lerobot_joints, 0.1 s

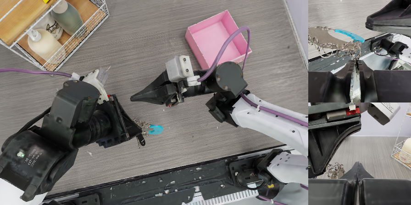R joints 32 92 40 66 -57 11, 257 25 245, 1 99 13, 100 -1 1, 1. L joints -40 76 72 -52 18 -51, 188 46 227, 20 -57 -80, 4 -81 59, 6. Camera 141 5 764, 18 -4 -98, -22 -98 0
{"right_j1.pos": 31.7, "right_j2.pos": 91.8, "right_j3.pos": 39.8, "right_j4.pos": 65.7, "right_j5.pos": -56.8, "right_j6.pos": 10.9, "right_grip.pos": 1, "left_j1.pos": -40.0, "left_j2.pos": 76.3, "left_j3.pos": 71.7, "left_j4.pos": -52.2, "left_j5.pos": 18.1, "left_j6.pos": -51.4, "left_grip.pos": 7}

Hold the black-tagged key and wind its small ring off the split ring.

{"right_j1.pos": 31.8, "right_j2.pos": 92.0, "right_j3.pos": 40.1, "right_j4.pos": 64.6, "right_j5.pos": -61.6, "right_j6.pos": 11.5, "right_grip.pos": 1, "left_j1.pos": -38.9, "left_j2.pos": 76.1, "left_j3.pos": 71.9, "left_j4.pos": -50.5, "left_j5.pos": 15.2, "left_j6.pos": -51.2, "left_grip.pos": 0}
